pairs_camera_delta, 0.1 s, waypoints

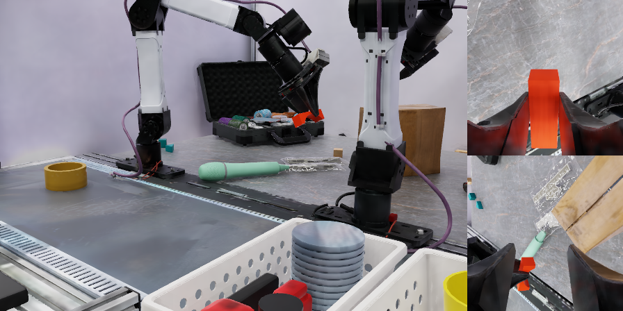R 356 -195 1197, -16 41 90, 64 73 -21, 49. L 181 -101 1203, 64 75 14, 53 -31 -79, 25. Camera 339, 0 -97 -23

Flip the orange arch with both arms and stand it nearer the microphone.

R: position x=+40 y=+18 z=-11 rotation rx=-12.6 ry=+4.0 rz=-17.8 grip=+1 | L: position x=-5 y=+63 z=-6 rotation rx=+12.1 ry=+1.3 rz=+11.6 grip=-25
